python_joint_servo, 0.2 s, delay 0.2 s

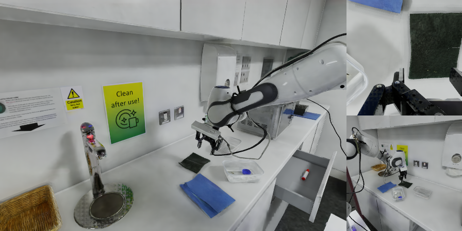R joints 25 14 -22 -112 10 135 74, 644 47 92, 17 3 -98, 96 22 18, 70. Camera 141 643 539, 75 -58 -32, -61 -79 0
arm.servo_j([0.429, 0.238, -0.382, -1.951, 0.171, 2.352, 1.296])
arm.gripper.move(0.070)

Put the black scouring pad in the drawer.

arm.servo_j([0.434, 0.302, -0.369, -1.860, 0.189, 2.305, 1.328])
arm.gripper.move(0.071)
